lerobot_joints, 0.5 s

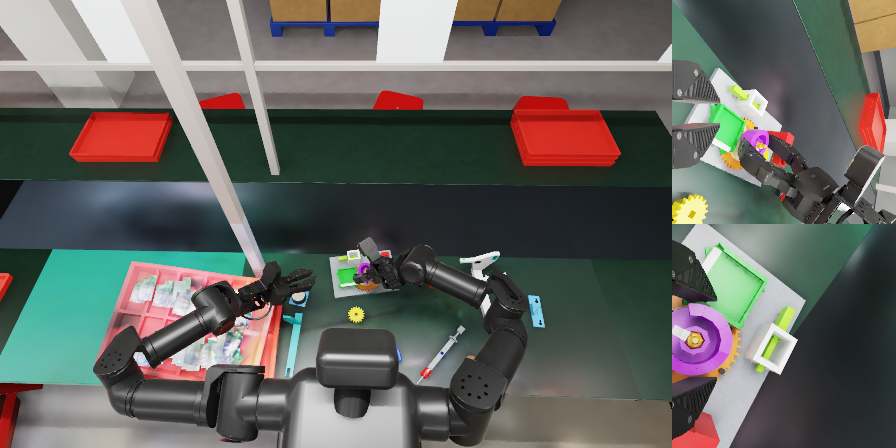R joints -66 -41 79 -101 -97 49 -32, 500 -50 61, 39 31 -87, 63 -77 1, 73. L joints -14 84 -35 -132 67 17 -3, 421 137 174, 55 -65 -53, -77 -64 0, 19. Camera -89 12 1319, 53 3 -85, 3 -100 -2
{"right_j1.pos": -66.3, "right_j2.pos": -41.2, "right_j3.pos": 79.3, "right_j4.pos": -101.0, "right_j5.pos": -96.7, "right_j6.pos": 48.8, "right_j7.pos": -32.3, "right_grip.pos": 67, "left_j1.pos": -14.4, "left_j2.pos": 84.0, "left_j3.pos": -34.8, "left_j4.pos": -131.8, "left_j5.pos": 66.6, "left_j6.pos": 17.4, "left_j7.pos": -2.7, "left_grip.pos": 18}

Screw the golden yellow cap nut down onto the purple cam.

{"right_j1.pos": -67.2, "right_j2.pos": -44.0, "right_j3.pos": 78.1, "right_j4.pos": -105.2, "right_j5.pos": -100.3, "right_j6.pos": 50.1, "right_j7.pos": -34.9, "right_grip.pos": 69, "left_j1.pos": -14.4, "left_j2.pos": 84.0, "left_j3.pos": -34.8, "left_j4.pos": -131.8, "left_j5.pos": 66.6, "left_j6.pos": 17.4, "left_j7.pos": -2.7, "left_grip.pos": 18}
